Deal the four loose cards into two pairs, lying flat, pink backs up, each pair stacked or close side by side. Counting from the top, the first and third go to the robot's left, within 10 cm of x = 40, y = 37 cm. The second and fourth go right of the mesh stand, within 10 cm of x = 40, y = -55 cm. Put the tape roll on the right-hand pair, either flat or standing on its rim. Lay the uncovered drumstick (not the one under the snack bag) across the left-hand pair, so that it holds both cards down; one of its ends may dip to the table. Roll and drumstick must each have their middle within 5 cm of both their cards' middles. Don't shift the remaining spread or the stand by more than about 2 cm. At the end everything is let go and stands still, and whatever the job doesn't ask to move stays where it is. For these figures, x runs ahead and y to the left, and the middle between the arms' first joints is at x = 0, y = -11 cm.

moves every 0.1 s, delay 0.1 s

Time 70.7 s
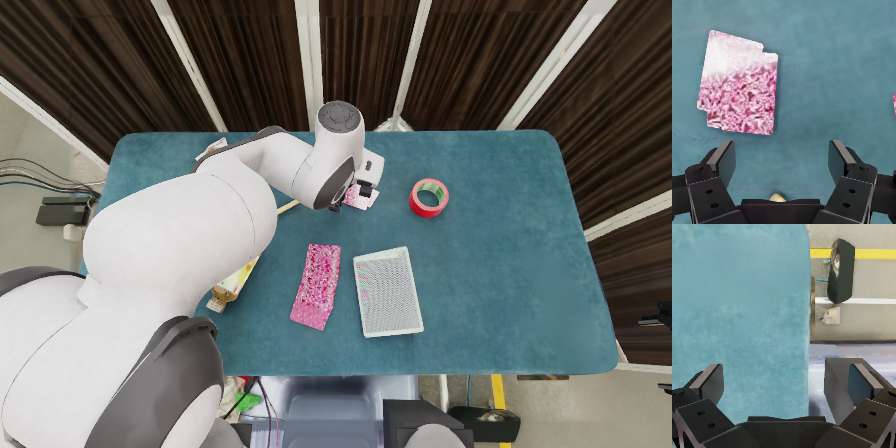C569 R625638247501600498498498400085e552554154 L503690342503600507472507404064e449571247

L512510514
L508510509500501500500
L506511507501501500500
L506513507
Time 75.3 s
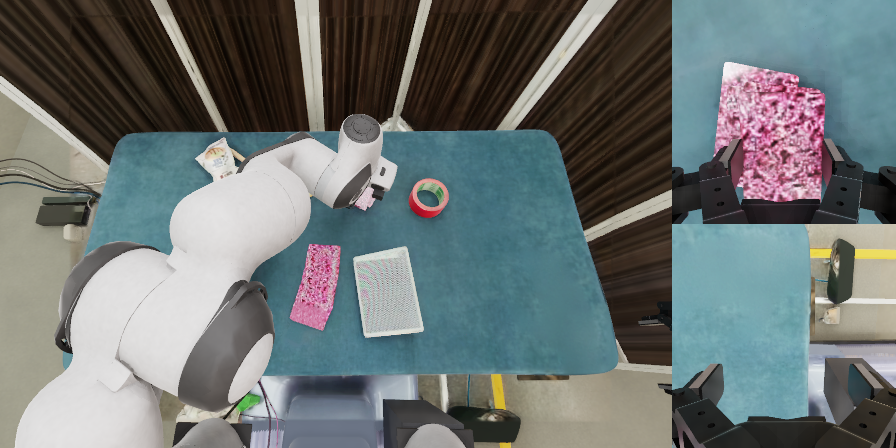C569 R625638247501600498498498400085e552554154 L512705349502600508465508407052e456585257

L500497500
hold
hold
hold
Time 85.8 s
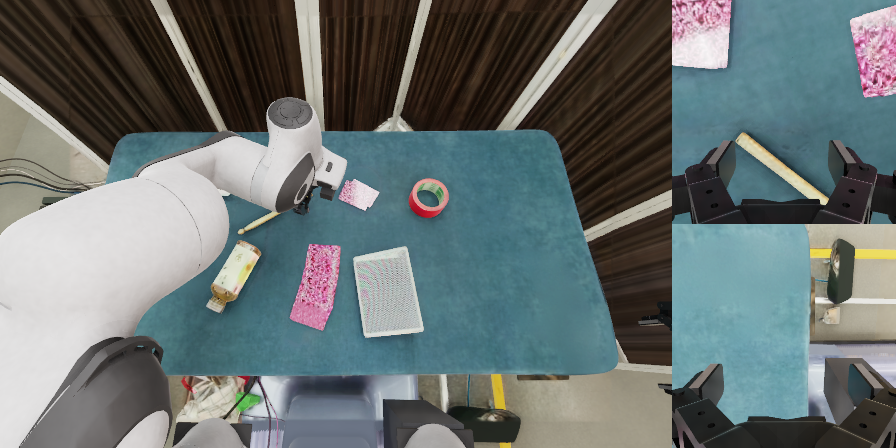C569 R625638247501600498498498400085e552554154 L484686338502600504468504405064e442564241

L530514514501501501500
L530514515
L531514514
L529514514500501500500
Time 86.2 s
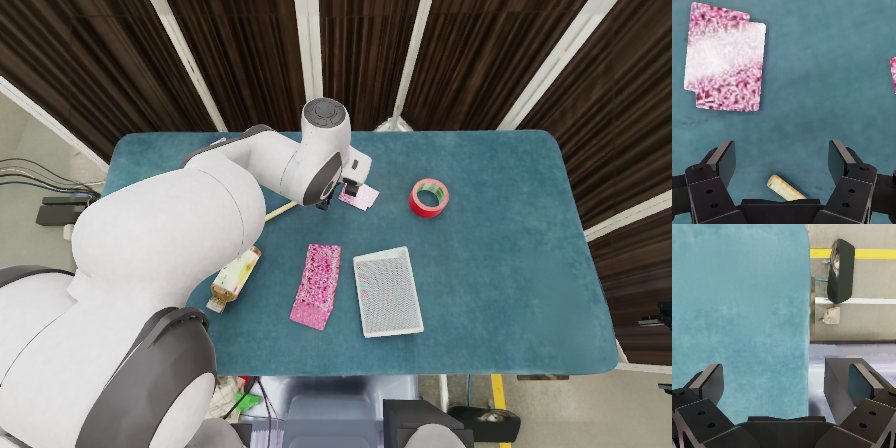C569 R625638247501600498498498400085e552554154 L497691343502600504466505406064e447571248

L525513513
L517509510
L513507507
L511508506
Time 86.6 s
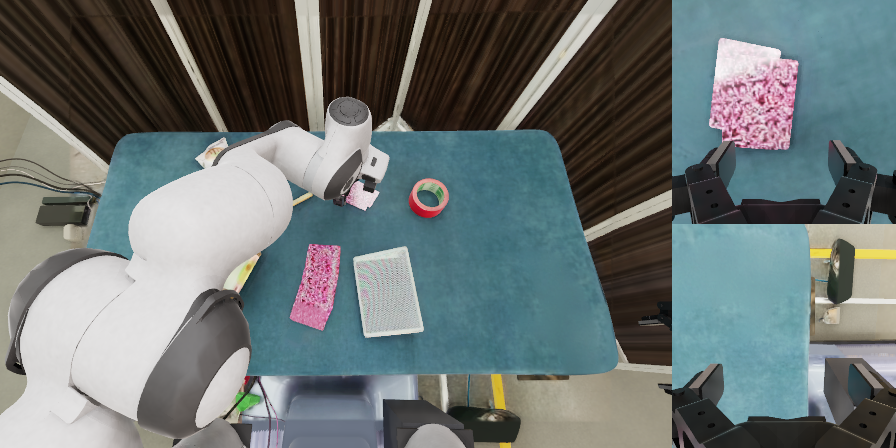C569 R625638247501600498498498400085e552554154 L506696347502600504465505406064e452578253

L512509506
L511509505
L507505504
L504503503
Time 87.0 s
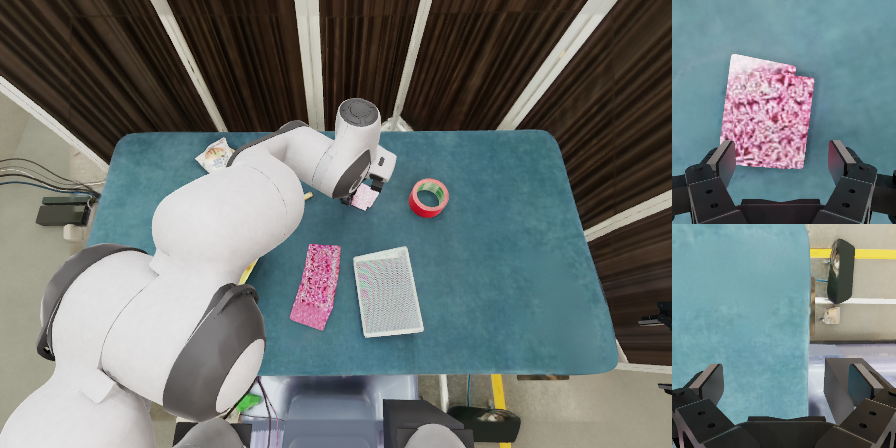C569 R625638247501600498498498400085e552554154 L510699349502600504465505406064e454582255

L504505503501501500500
L504507502
L504509502
L503508502
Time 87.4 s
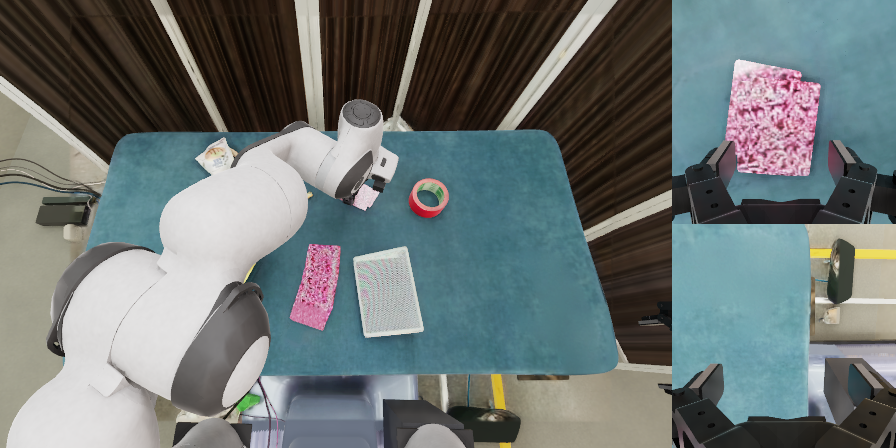C569 R625638247501600498498498400085e552554154 L512700350502600504464505407064e455584256

L502504502
L502502501
hold
hold
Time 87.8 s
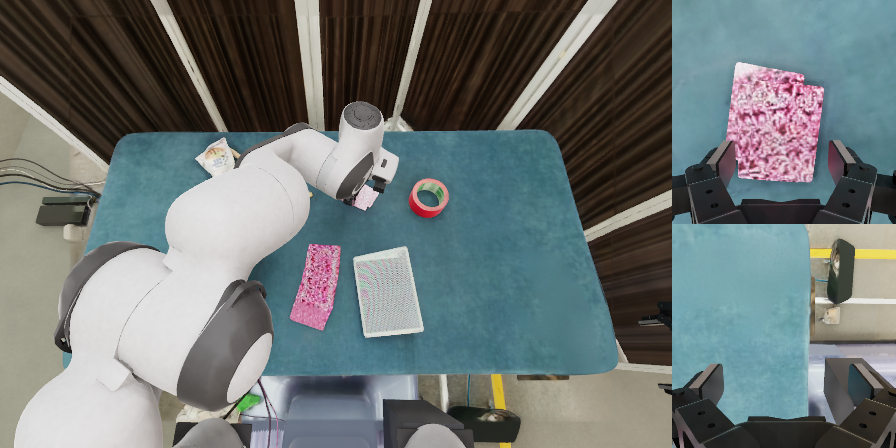C569 R625638247501600498498498400085e552554154 L512702350502600505464505407064e455585257

hold
hold
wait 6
L500505500500502500500
L500510500500504500500
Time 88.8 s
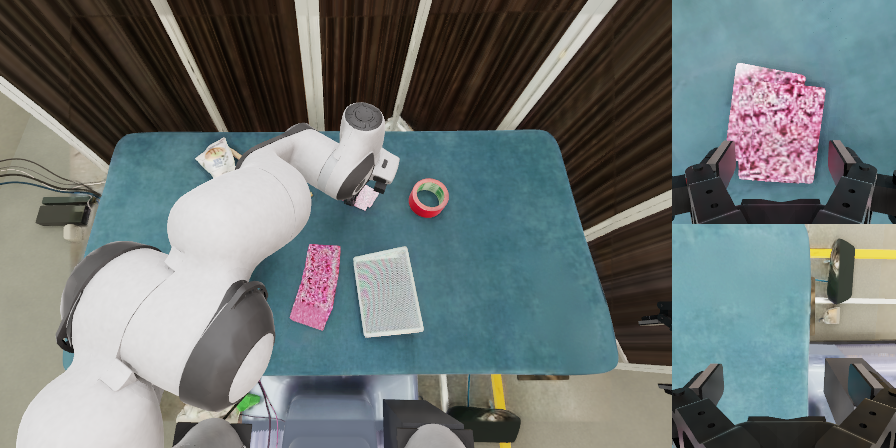C569 R625638247501600498498498400085e552554154 L512702350502600505464505407064e456585257

L501516499500506500500
L502518499500507500500
L502513499500504500500
L501508500
